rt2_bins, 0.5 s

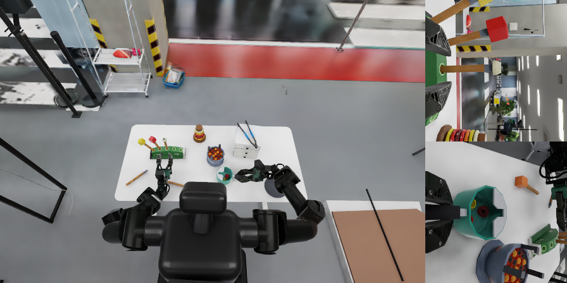R 423 -199 53, 11 81 -58, 99 -14 -1, 20. L 547 260 104, 100 5 2, 5 -100 -1, 40. Camera -169 -22 1339, 55 -1 -83, 1 -100 2

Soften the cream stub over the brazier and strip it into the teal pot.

0 128 128 128 128 128 128 255 156 130 127 127 129 128 147
